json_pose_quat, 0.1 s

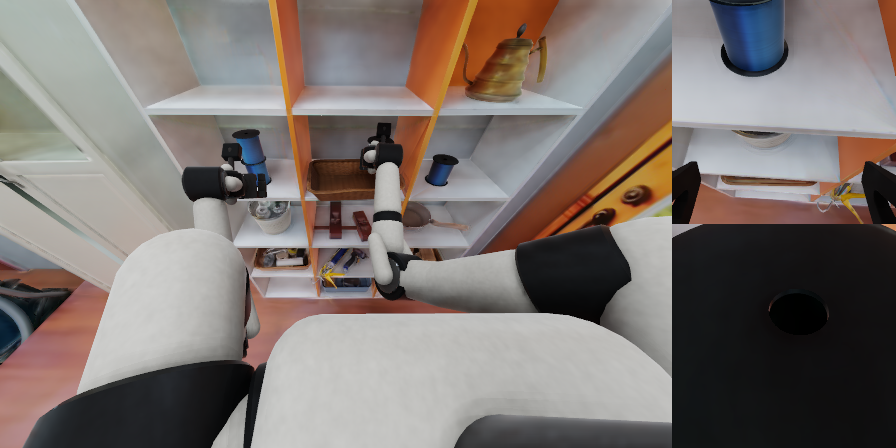R 710 -92 -189, 86 -11 -50, -13 -99 -1, 78. L 560 330 -196, 81 4 -58, 6 -100 1, 89. Base. Camera 62 62 148, 70 0 -72, 0 -100 0
{"right": {"position": [0.710, -0.092, -0.189], "rotation": [0.029, 0.863, -0.059, 0.501], "gripper": 0.078}, "left": {"position": [0.560, 0.330, -0.196], "rotation": [0.010, -0.889, -0.026, -0.457], "gripper": 0.089}, "base": [0.000, 0.000, 0.000]}

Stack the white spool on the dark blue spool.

{"right": {"position": [0.687, -0.099, -0.182], "rotation": [-0.003, 0.863, -0.007, 0.505], "gripper": 0.060}, "left": {"gripper": 0.090}}
